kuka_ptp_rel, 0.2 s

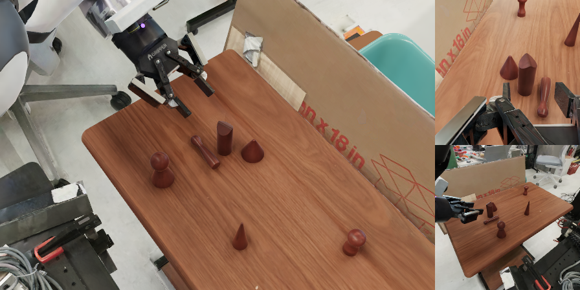R joints 19 56 26 -85 -72 86 -32, 589 204 84, 23 -84 -49, -96 -26 -1, 54. Camera 326 -242 769, 30 44 -85, 83 -56 0

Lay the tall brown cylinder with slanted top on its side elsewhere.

PTP_REL {A1 -1.44, A2 0.06, A3 -1.41, A4 -1.56, A5 -0.98, A6 2.47, A7 0.41}
GRIP(53.7)
